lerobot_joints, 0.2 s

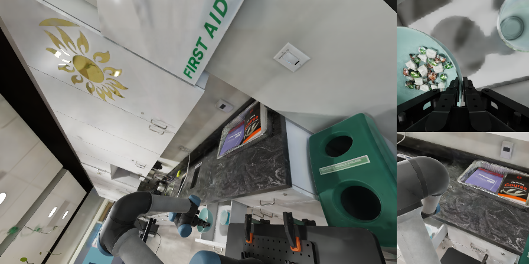R joints -121 -46 108 -163 -88 79, 205 612 182, 7 20 -98, -34 -92 -21, 5. Camera 59 -550 767, 57 79 -22, 24 -42 -88
{"j1.pos": -121.4, "j2.pos": -46.2, "j3.pos": 107.6, "j4.pos": -163.2, "j5.pos": -87.5, "j6.pos": 79.0, "grip.pos": 6}

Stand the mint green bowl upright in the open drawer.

{"j1.pos": -121.3, "j2.pos": -42.7, "j3.pos": 106.9, "j4.pos": -165.9, "j5.pos": -87.5, "j6.pos": 79.1, "grip.pos": 0}
